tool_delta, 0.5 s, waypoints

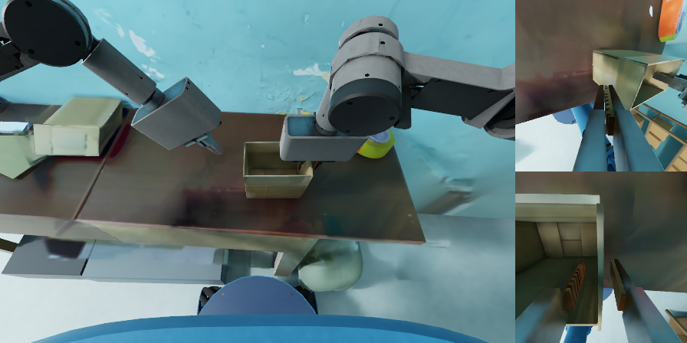R 112 414 284, -1 99 17, 100 1 0, 26. L -90 381 303, 53 85 0, 85 -53 -1, 0. Base. Head 0 57. Camera 545, 0 84 54, 100 0 0

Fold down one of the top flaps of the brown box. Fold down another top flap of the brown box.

R501500470500500500499 L502518519 B500500500
